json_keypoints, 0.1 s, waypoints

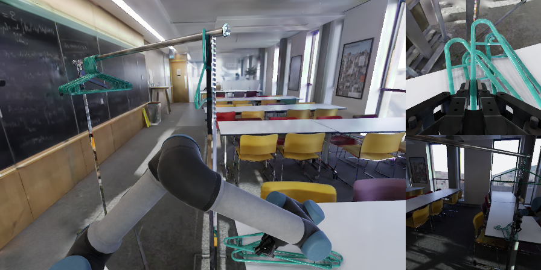R 609 -151 42, -27 52 -81, 84 53 6, 9. Camera 37 -504 723, 61 74 -28, 77 -64 -3
{"arm": {"points": [641.6, -213.5, 138.5, 597.1, -158.3, 40.6, 621.2, -143.1, 42.4]}}

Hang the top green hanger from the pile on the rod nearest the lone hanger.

{"arm": {"points": [641.4, -213.9, 151.6, 600.8, -156.1, 54.1, 617.7, -145.4, 55.5]}}
